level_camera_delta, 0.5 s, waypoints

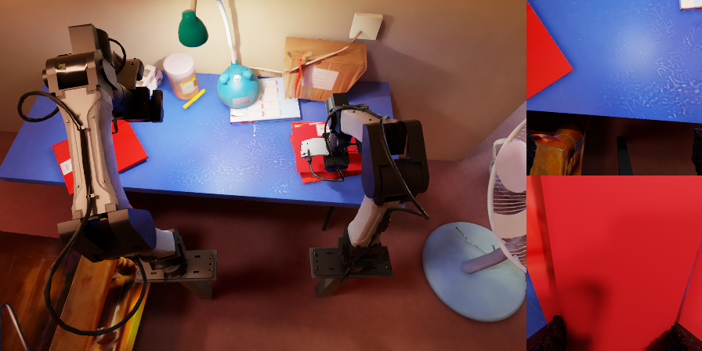R 201 852 503, 1 100 10, -6 -10 99, 58. L -279 575 465, 1 90 43, 100 -2 1, 94. Camera 884, 0 88 47, 100 0 0

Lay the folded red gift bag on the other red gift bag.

R500501477487499500531 L500500500
